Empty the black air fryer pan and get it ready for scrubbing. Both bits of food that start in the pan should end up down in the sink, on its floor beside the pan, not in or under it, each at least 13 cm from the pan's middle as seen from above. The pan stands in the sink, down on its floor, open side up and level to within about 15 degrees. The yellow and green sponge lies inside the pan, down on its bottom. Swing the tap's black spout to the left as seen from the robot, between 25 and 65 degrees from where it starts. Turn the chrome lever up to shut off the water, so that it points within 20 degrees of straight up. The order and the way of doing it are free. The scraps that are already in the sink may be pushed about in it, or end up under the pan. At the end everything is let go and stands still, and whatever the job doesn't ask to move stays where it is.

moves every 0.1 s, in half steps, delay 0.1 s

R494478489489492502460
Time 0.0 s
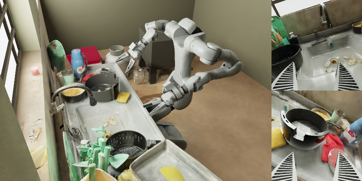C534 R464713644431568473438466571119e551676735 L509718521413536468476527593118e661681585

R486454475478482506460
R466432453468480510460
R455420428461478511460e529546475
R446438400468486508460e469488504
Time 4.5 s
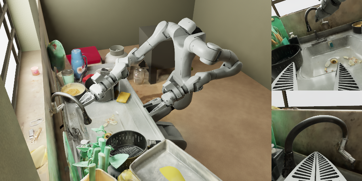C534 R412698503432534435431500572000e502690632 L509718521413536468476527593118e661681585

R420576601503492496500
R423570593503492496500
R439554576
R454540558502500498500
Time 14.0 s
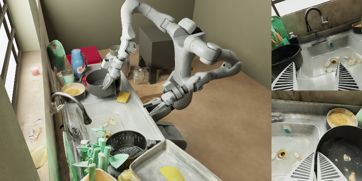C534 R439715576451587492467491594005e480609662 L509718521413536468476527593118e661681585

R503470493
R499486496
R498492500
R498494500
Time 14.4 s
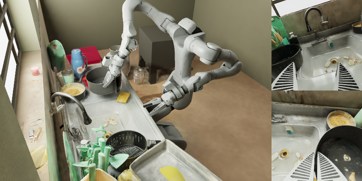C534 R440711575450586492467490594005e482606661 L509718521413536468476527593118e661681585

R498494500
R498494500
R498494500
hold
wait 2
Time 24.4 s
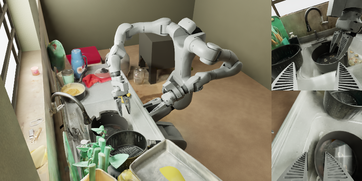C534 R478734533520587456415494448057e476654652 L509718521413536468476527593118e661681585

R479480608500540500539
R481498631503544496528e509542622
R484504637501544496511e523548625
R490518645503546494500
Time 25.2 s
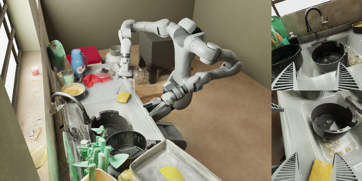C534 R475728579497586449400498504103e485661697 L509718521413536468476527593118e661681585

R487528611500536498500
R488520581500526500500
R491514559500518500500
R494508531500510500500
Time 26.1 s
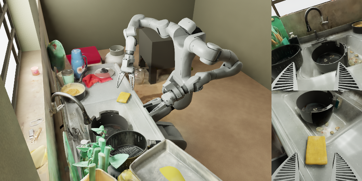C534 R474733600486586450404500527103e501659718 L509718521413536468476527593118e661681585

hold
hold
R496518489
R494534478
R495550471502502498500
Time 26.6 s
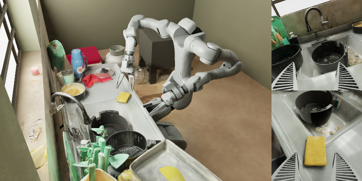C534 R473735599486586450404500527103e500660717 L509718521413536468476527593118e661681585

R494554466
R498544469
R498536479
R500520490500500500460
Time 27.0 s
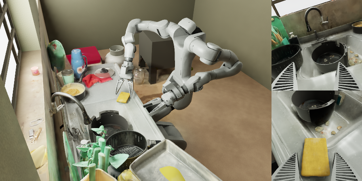C534 R471744593486586451404500528103e497666712 L509718521413536468476527593118e661681585

R501508496500500500460
R500504500500500500479
hold
hold
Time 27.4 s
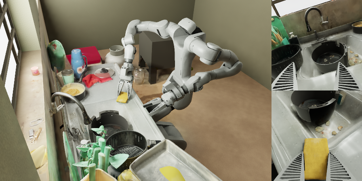C534 R471745592486586451404500528067e496667711 L509718521413536468476527593118e661681585

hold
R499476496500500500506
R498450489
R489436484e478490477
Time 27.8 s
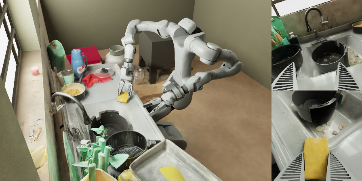C534 R472744592487586451404501528067e496667710 L509718521413536468476527593118e661681585

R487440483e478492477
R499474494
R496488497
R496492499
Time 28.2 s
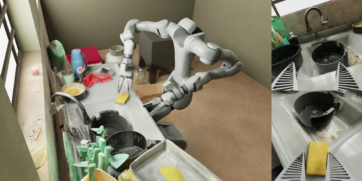C534 R471735590486586451404501528063e492665707 L509718521413536468476527593118e661681585

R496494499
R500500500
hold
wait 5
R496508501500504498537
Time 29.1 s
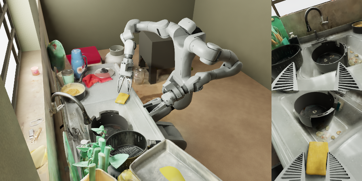C534 R471735590486586451404500528063e493665707 L509718521413536468476527593118e661681585

R491514504500506500537
R495520503500506498520
R497522506500506498500
R498530502
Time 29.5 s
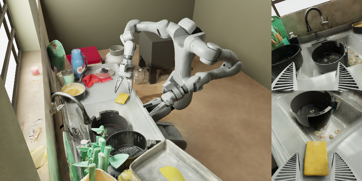C534 R469737590484586452405500532098e493666708 L509718521413536468476527593118e661681585

R498540500500502500500
R505542497
R509540496
R509524496501500496462
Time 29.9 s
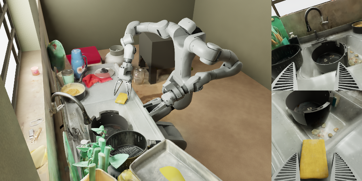C534 R467744590482586452406499534098e495669708 L509718521413536468476527593118e661681585

R511510498501500496462
R506504499500500498480
R506504501500500498493
R506504501500500498493
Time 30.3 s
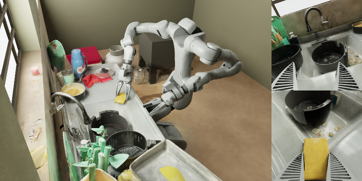C534 R468746590483586452406500534068e495670708 L509718521413536468476527593118e661681585

R506504501500500498493
R503476494
R500450488
R489436484
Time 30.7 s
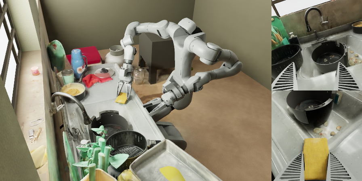C534 R470744589485587452406502534068e494670707 L509718521413536468476527593118e661681585

R487440485
R488462489
R489482494
R494492499
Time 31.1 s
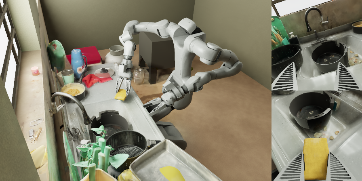C534 R469736587484586452406501534068e491666704 L509718521413536468476527593118e661681585

R494492499
R494492499
R496496499
hold
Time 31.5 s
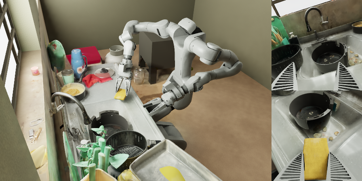C534 R468735587484586452406501534068e490666704 L509718521413536468476527593118e661681585

hold
R494492477500502502490
R489486451498506502490
R488480412496510499490
R483476385498514502490
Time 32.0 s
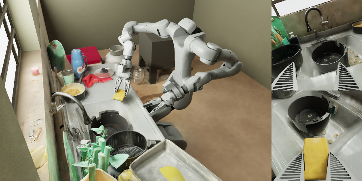C534 R466734581481586453407500537068e487667697 L509718521413536468476527593118e661681585

R481472366496514501490
R482472358496512501490
R482482358496512501490
R487486357496512501490e484478371
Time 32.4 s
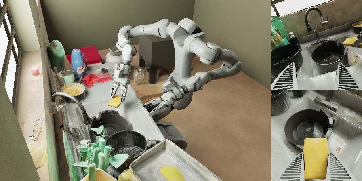C534 R461729556475585453412500547068e479668673 L509718521413536468476527593118e661681585

R486498361496512501490e496474373
R478496359495514503490
R482530382498510502490
R486558404498506502490
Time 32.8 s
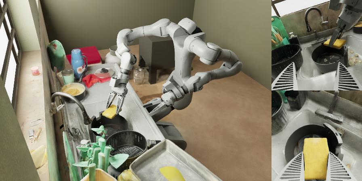C534 R456730529470584454417500555068e479665649 L509718521413536468476527593118e661681585

R490586435e527518442
R496604456e528528459
R488600467
R493606472
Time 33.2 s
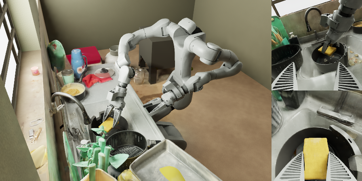C534 R452746517468583454418499557068e485669637 L509718521413536468476527593118e661681585

R498592479
R499574484
R502558488
R503550493
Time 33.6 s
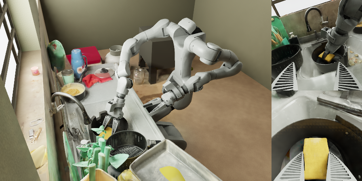C534 R449761513468583454418500557068e490675631 L509718521413536468476527593118e661681585

R505532495
R506516499e511514494
R506508499
R507512503
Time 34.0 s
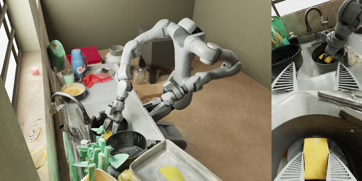C534 R449765512468583454418500557068e493677630 L509718521413536468476527593118e661681585

R503508505
R502506502
R502506502
R502504502
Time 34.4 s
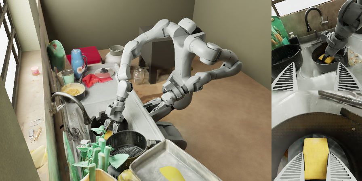C534 R450766512468583454418500557068e493677630 L509718521413536468476527593118e661681585

hold
hold
hold
R498500500500500500522
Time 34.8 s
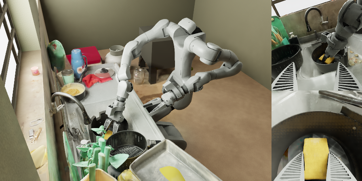C534 R450766512469583454418500557068e493678630 L509718521413536468476527593118e661681585

R500500500500500500522
R500500500500500500515
hold
hold
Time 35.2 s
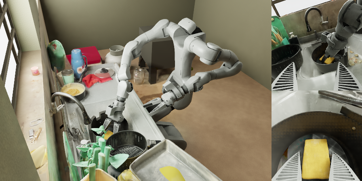C534 R450766512468583454418500557088e493678630 L509718521413536468476527593118e661681585

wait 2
R507480507
R511462514
R515432525
R516410534
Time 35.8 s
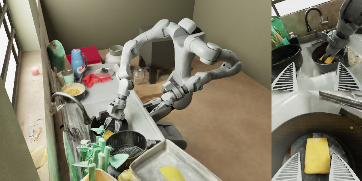C534 R453762514469583455418500557088e491677633 L509718521413536468476527593118e661681585

R517400538
R519398540
R516398544
R515398548
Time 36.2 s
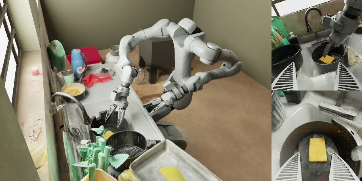C534 R458743522469584455418501557088e484671643 L509718521413536468476527593118e661681585

R511404561493500505500
R508408573488500508500
R499422581488502510500e466428614
R489426579486502511500e482442613
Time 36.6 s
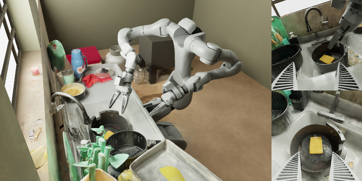C534 R462726535467581451417501556088e478664657 L509718521413536468476527593118e661681585

R493444558488502508500
R494464544493502507500
R494480521495502505500
R493488505e498478512
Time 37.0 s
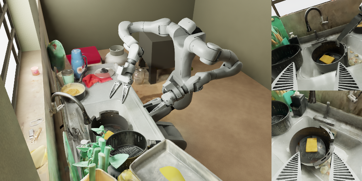C534 R462718546463575446418500557088e476657673 L509718521413536468476527593118e661681585

R496494499e496480501
R497486495
R500492498
R500494498
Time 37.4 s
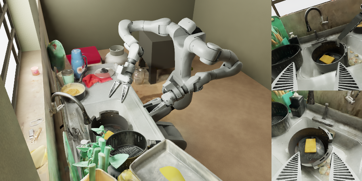C534 R462717547462575446418500557088e476656674 L509718521413536468476527593118e661681585

R500496498
hold
hold
hold
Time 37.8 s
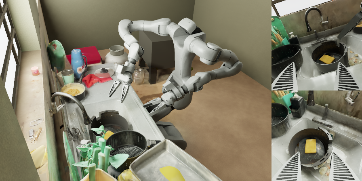C534 R461716546462574445418500557088e476655674 L509718521413536468476527593118e661681585

hold
hold
hold
hold
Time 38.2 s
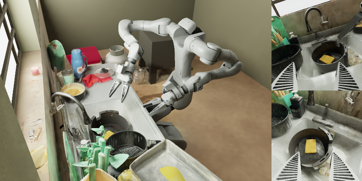C534 R462716546462574445418500557088e476655674 L509718521413536468476527593118e661681585

hold
hold
hold
hold
